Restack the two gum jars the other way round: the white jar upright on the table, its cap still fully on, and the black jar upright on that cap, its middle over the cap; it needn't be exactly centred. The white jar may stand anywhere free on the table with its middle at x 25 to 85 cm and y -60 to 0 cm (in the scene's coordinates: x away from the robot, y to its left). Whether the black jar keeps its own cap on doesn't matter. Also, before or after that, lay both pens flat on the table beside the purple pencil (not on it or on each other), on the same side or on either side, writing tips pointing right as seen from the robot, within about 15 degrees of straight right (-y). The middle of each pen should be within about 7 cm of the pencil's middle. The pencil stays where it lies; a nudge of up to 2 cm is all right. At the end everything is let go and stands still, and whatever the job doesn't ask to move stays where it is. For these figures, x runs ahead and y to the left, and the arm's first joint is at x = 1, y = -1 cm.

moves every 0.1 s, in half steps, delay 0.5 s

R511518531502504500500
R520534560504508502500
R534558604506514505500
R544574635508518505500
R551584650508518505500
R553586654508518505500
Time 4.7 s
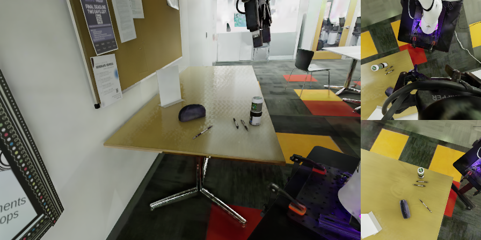C528 R556525383521597488447501415090e636456318

R551586654510516505500
R551584654510516505500
R551584654510516505500
R550582656508516505500
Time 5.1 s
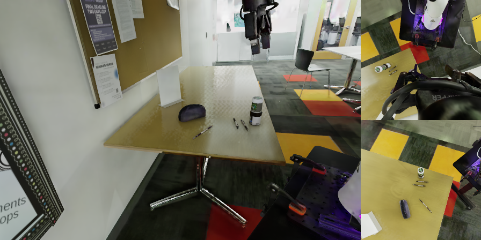C528 R560532396517598489440502420090e634456321

R550582658508516505500
R550580662508516503500
R549578666508518503500
R547580666506518505500
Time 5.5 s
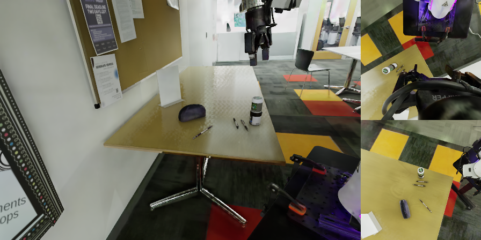C528 R568545418513599491432502427090e628454328

R543580667505518507500
R543582667505518507500
R543584669505518507500
R543584671505518507500
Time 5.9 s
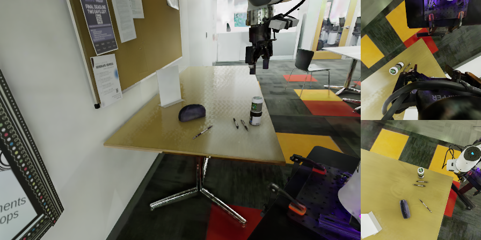C528 R575558438509599494425503434090e621453340

R543586671505518507500
R545586673505516507500
R543586669504516504500
R541586665504516504500
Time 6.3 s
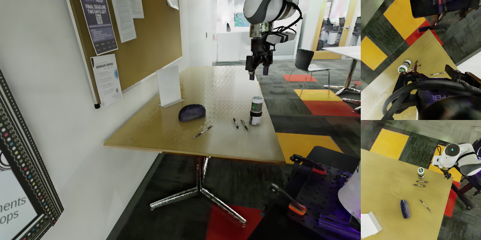C528 R582568457506600497419503442090e613456353

R532572640504512502500
R522560617502508502500
R508536579
R497514550
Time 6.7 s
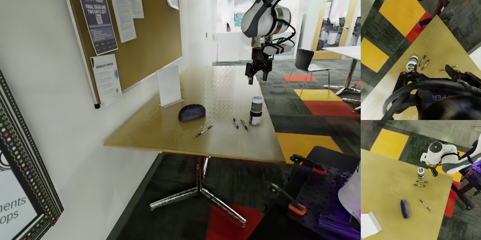C528 R590582481502600498412501452090e604465373

R493500529
R492492517
R495490512
R497492508
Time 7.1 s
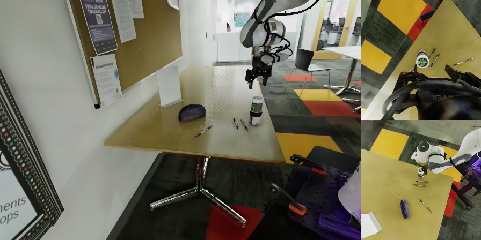C528 R596593498502600500409501459090e600477388

R499496506
R500500504
hold
hold
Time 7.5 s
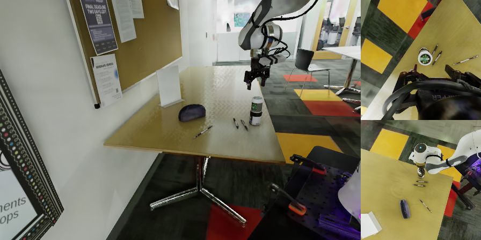C528 R596595502502600501409502459090e600480392

hold
hold
hold
hold
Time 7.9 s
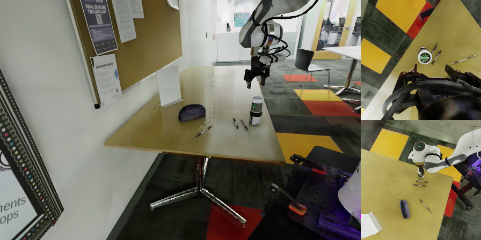C528 R596593503500600500409500459090e600481392

R512512497
R525528494
R531536493
R533538491
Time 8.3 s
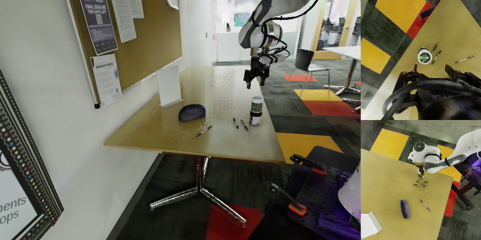C528 R595594503500600499409500458090e600481393

R523558494
R512576497
R504566500506500501500
R502566502506500501500
R502560502506500501500
R502544502506500501500
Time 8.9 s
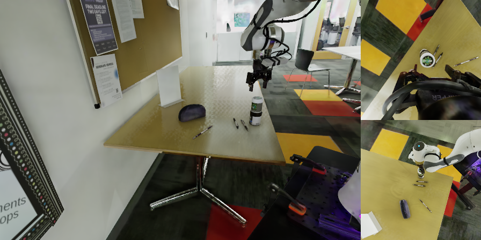C528 R599597502500600497409499458090e601482394

R502532502506500499500
R502518504506500499500
R502508504506500501500
R502504504506500501500
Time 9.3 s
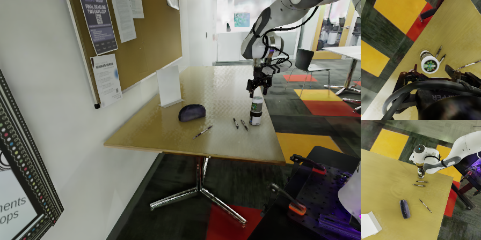C528 R600608501500600497409499458090e601486397

R502502504506500501500
R502502504506500501500
R502502504506500499500
R502504500504500500460
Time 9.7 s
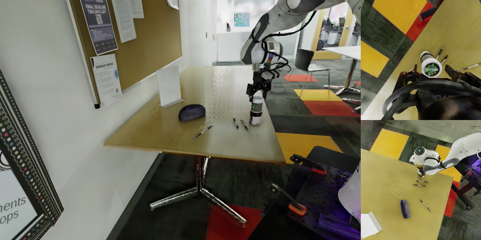C528 R600613501500600497409499458090e600489398

R502504496502500500460
R502502496502500500460
R500498496502500500460
R498496498500500500460
R498496496500500500460
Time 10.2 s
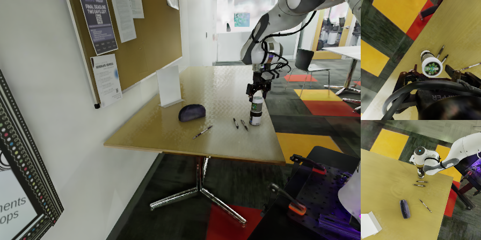C528 R600613502500600499409499458089e600489399

R498496496500500500460
R500496496500500500460
R500496496
R500496496
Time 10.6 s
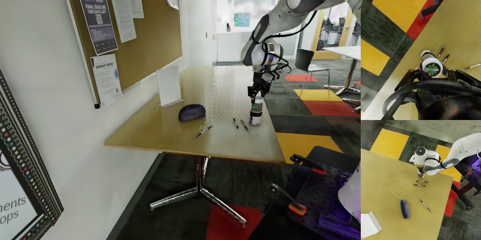C528 R600614502500600500409500458060e600489398

R498496498
R498496498
R498496500
hold
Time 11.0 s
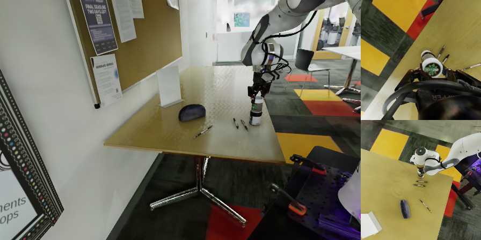C528 R600614502500600500409500458060e600489398

hold
hold
R500490500
R500480500
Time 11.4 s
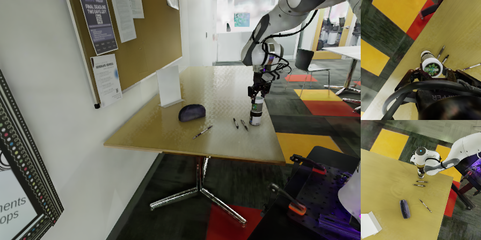C528 R600614501500600500409500458060e600488398

R501462510
R500446518
R501454514
R503468508
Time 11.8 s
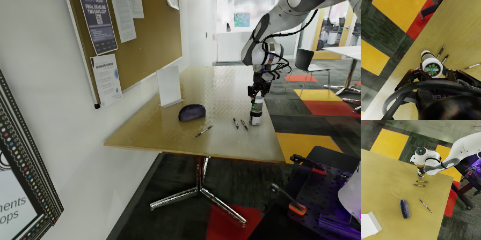C528 R600613502500600500409500458060e601488398

R508486505494500495490
R512498503494500495490
R512502503494500495490
R512502503494500495490
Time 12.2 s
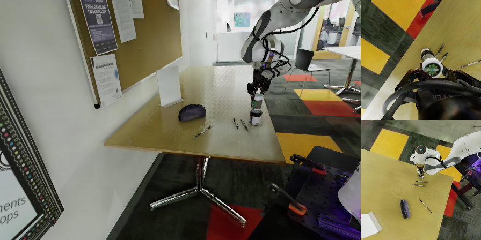C528 R599609503499600502409500458060e601486397

R512502505496500496490
R507504507
R503506508
R501508506
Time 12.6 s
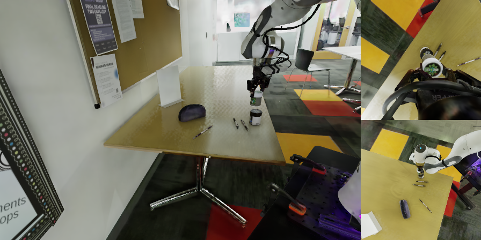C528 R599606504498600502409499458060e601485396

R500506504
R500504502
hold
hold
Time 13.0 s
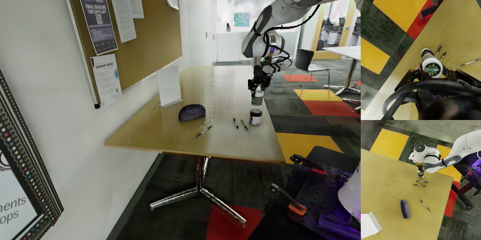C528 R600605503499600500409499458060e601485396

hold
hold
hold
hold
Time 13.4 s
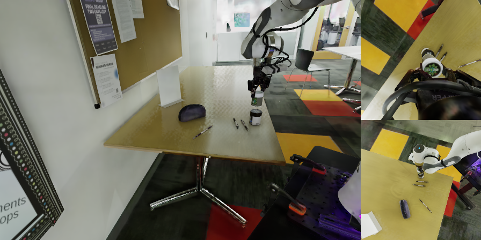C528 R600606504500600500409500458060e601487397

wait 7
R497494528
R494492558
R493492564
R494510582
R496528594
R496538596
R497564590
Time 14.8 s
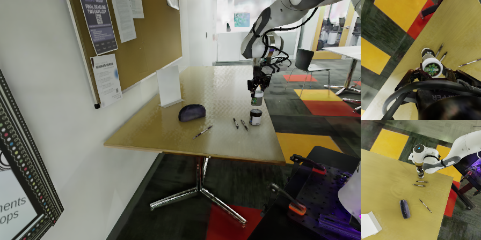C528 R600605505500600500409500458060e601487398

R494586580
R493592568
R493602552
R494598538
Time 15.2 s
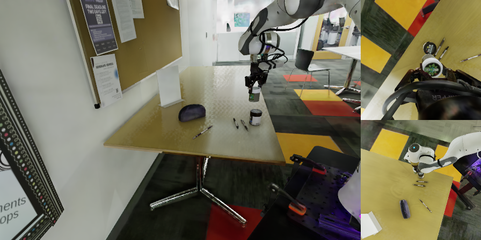C528 R599603514500600500409500458060e601493402

R493588527
R494572523
R492560521501502506490
R492550521503502506490
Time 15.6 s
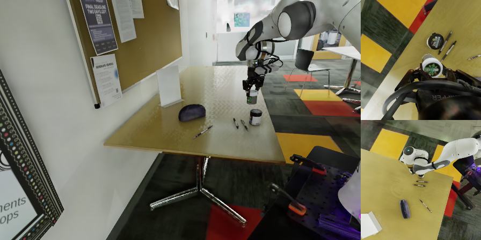C528 R599612523502600500409502458060e601507408

R492544519503502506490
R494540519503502506490
R494536519503502506490
R494534517503502508490
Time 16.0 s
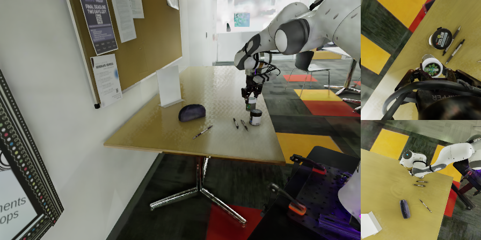C528 R599624524503600499409502458060e602517412

R494534516503502508490
R496534516503502508490
R496530516503502506490
R494524516505502507490
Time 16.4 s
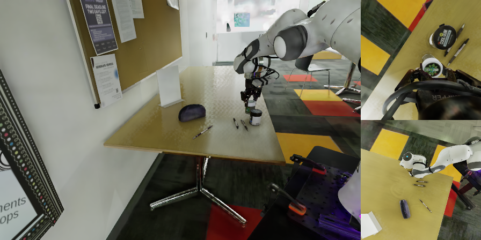C528 R599628525503600498409502458060e602522412

R492520515505502507490
R494516516505500507490
R494514516503500506490
R494514516503500506490
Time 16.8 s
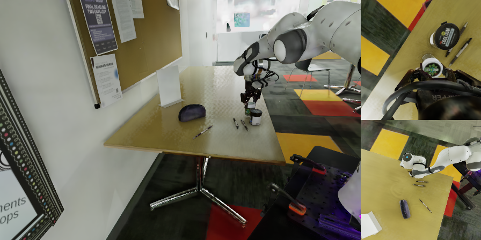C528 R599631525503600498409502458060e603524413

R495514514503500506490
R497512510503500506490
R497508506
R498502504
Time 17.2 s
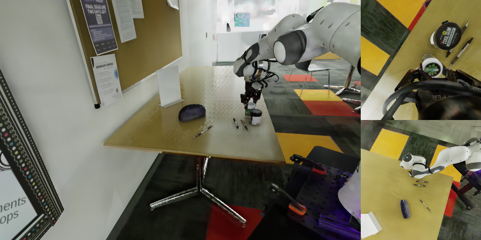C528 R599632525503600498409502458060e603525413

R496498502
R496498500
R496498498
R498498498
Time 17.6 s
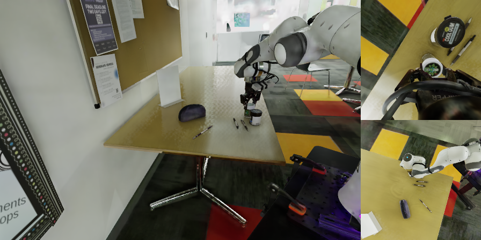C528 R598634526501600500409501459060e604527413

hold
hold
hold
hold
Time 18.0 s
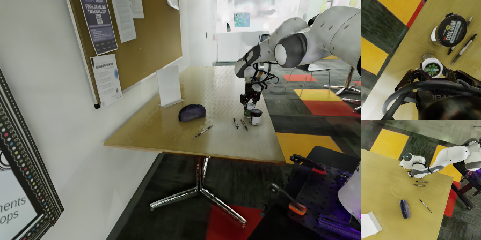C528 R598634527500600500409500459060e604528414

hold
hold
hold
hold
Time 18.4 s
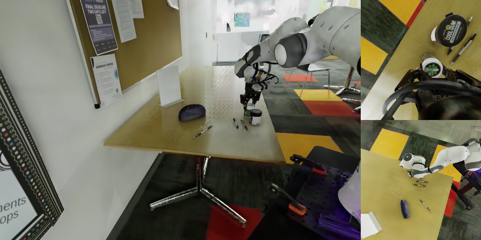C528 R598634527499600500409500458060e604528414

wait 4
R500498496498502498530
R500498496498502498530
R500496496498502498530
R500496496498502498522
R500460496498502500512
R500426496
R504402462
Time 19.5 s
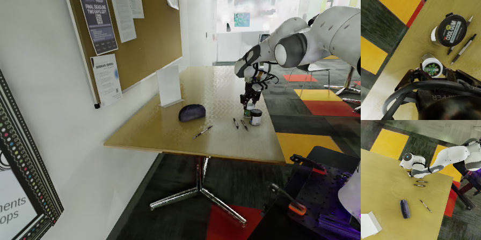C528 R598634527499600500409500458064e604528414

R503420454
R507422414
R509450376
R514470347
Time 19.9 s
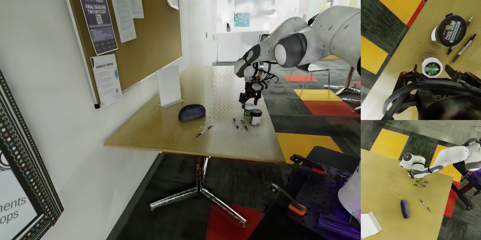C528 R598632528500600501409500458090e604526413

R512494348
R511512356
R509514394
R505508434
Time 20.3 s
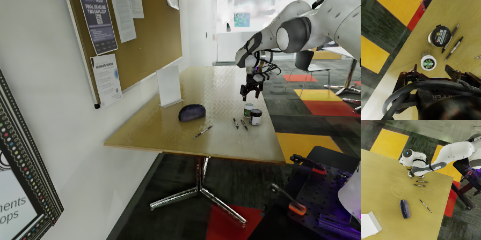C528 R598620524500600500409500459090e603514410

R502500464504496500500
R498496482504494500500
R497496490504494500500
R497498494
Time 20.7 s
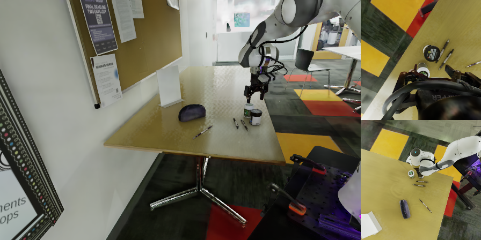C528 R600618508500600499408499460090e601497404

R496500498
hold
hold
R498502504
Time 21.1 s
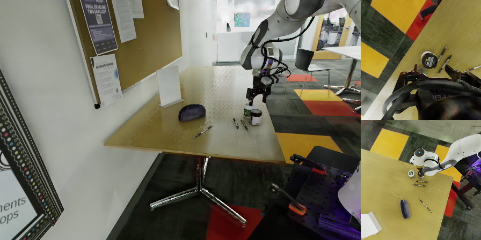C528 R601619502500600498408499460090e601492401

R500502504
R500502504
R500502504
R500502504
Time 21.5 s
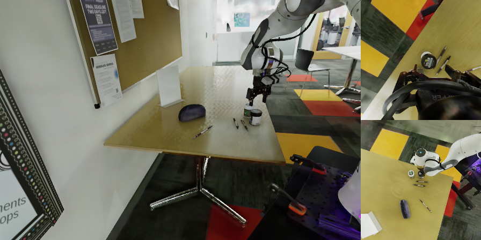C528 R601619501500600499409500458090e601491400

R500500504
R502500504
R502500504
R502500504
R502500504
R502500504
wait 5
R500534500
R500564502
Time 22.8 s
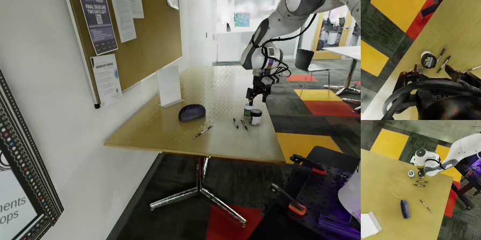C528 R600618502499600500409499458090e601491400

R500574504
R499578508
R499572510
R499552512
R499536512
R499520512
R499510510
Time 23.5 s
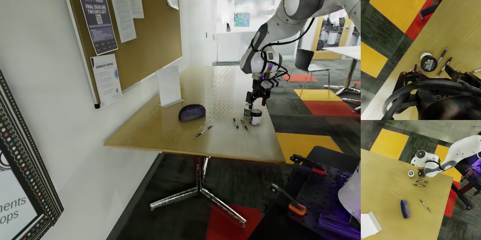C528 R600625501500600498409499458090e601494402

R497506510
R497504508
R497506508
R497506506
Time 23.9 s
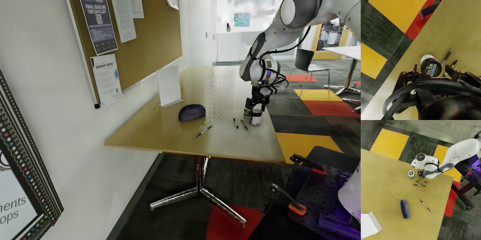C528 R600633501501600498409500458090e600499405

R497506506504502500460
R498504504502502500460
R498502502502502500460
R498500500500500500460
R498500500500500500460
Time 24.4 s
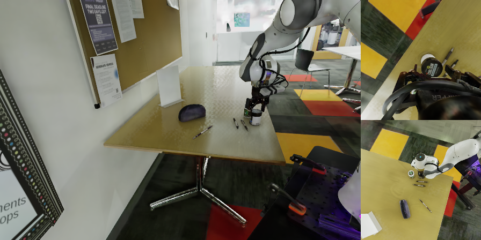C528 R600633501501600499409500458090e600499405

R498500498500500500460
R498488498500500500460
R498476498500500500460
R500448498
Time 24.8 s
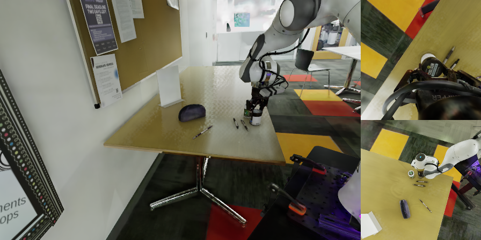C528 R600634502500600500409500459065e600500405

R500420498
R502388500
R502364496
R504354500494500497490
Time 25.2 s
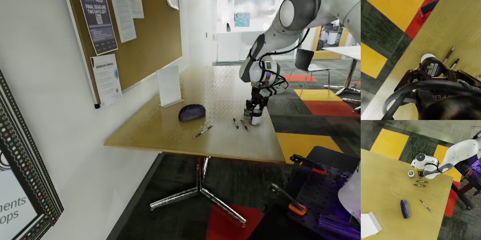C528 R600634502500600500409500459064e600500405

R506354505494500497490
R508394499494500495490
R511436491493500493490
R514472481493500493490
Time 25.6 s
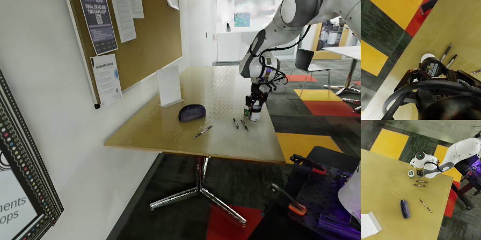C528 R599628505499600502409500459064e601498404

R514490479493502493490
R514492481493502493490
R514492481493502493490
R512490485495502493490
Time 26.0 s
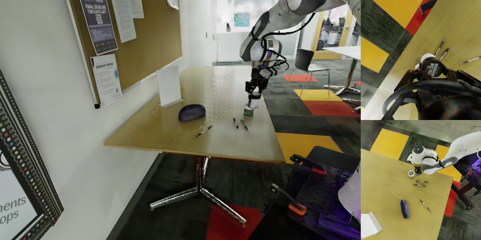C528 R598608509497600503409498458064e602490400

R507488491
R503488494
R500490496
R500494498
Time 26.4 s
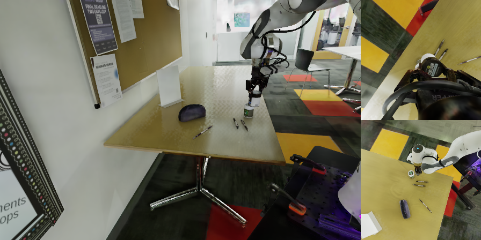C528 R598607508497600502410498457064e602489399

hold
hold
hold
hold
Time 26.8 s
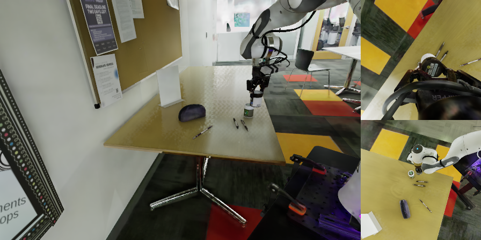C528 R600606507500600500409500458064e602489399

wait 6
R497498532
R494498562
R495498570
R495508588
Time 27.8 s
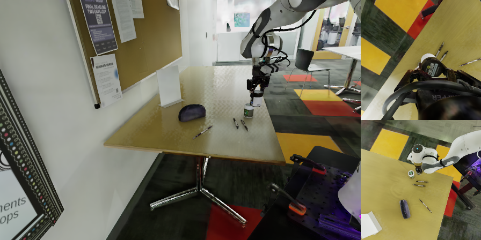C528 R600606506500600499409500458064e602489399

R496518594
R494524596
R493526590
R491536571
R491542553
R492544539
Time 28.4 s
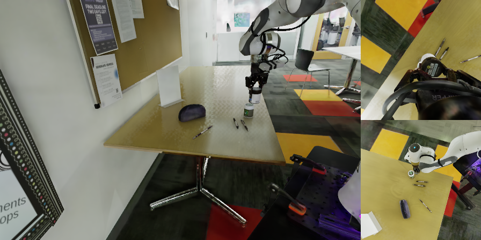C528 R599603512500600500409500458064e602491401

R491540531
R491534525
R492530523
R492530521
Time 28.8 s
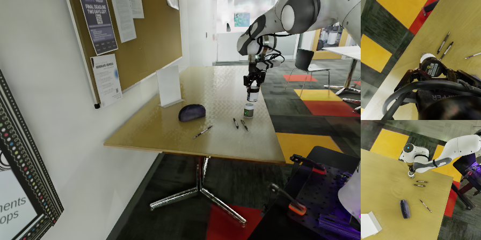C528 R599605522501600500409501458064e603503407

R492530521
R492526519
R492520517
R493516513
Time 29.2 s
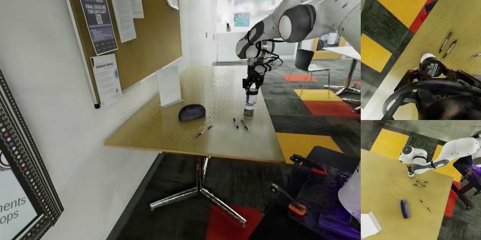C528 R599609524502600500409502458064e603508409

R493512513
R493510511
R495508514
R495504514
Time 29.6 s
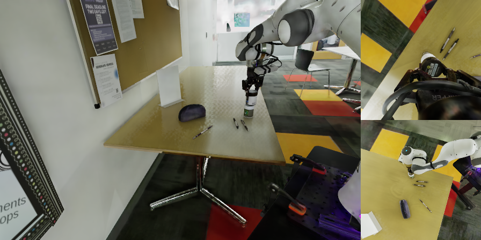C528 R599612525502600500409502458064e603511410

R495500510
R495500506
R496500502
R496500500
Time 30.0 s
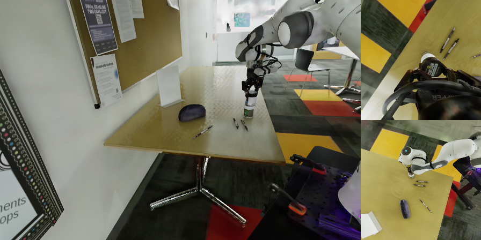C528 R599613526501600499409501458064e604513411

hold
hold
hold
hold
